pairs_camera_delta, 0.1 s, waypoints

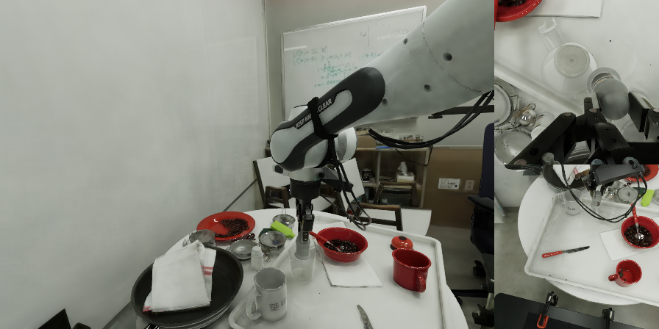R 153 191 652, 3 97 25, -4 25 -97, 30. Camera 534, -7 -97 -25

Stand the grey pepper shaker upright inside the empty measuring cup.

position x=+2 y=-4 z=+36 rotation rx=+0.1 ry=-0.7 rz=-2.6 grip=-30
